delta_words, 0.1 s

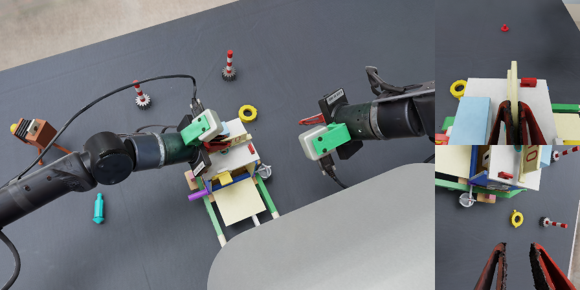R 171 505 259, -50 81 32, -41 -54 73, 17. L 12 565 257, 80 49 34, 38 2 -93, 5. Camera 783, 0 91 41, 100 0 0

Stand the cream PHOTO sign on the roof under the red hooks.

R right 0 tipaway 0 open 1 L right 1 down 9 near 1 tipaway 0 close 5
